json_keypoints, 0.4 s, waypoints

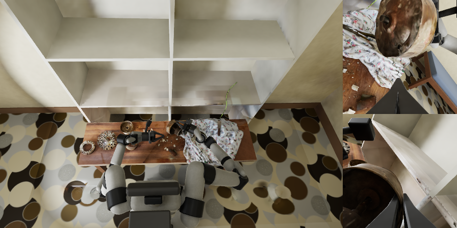R 478 -114 236, 52 86 -3, 75 -44 50, 6. L 403 -23 180, 8 -98 -17, -64 -18 75, 0. Camera -121 -45 1342, 51 -3 -86, -4 -100 1
{"right": {"points": [415.6, -216.2, 239.5, 467.9, -107.9, 229.9, 487.5, -119.3, 242.9]}, "left": {"points": [394.1, 95.2, 200.3, 397.0, -24.5, 187.7, 409.8, -21.0, 172.7]}}

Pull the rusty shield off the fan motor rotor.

{"right": {"points": [417.0, -217.9, 243.1, 472.4, -111.3, 235.2, 487.2, -120.1, 245.4]}, "left": {"points": [393.3, 94.8, 199.8, 396.9, -24.7, 185.8, 409.6, -20.9, 170.8]}}
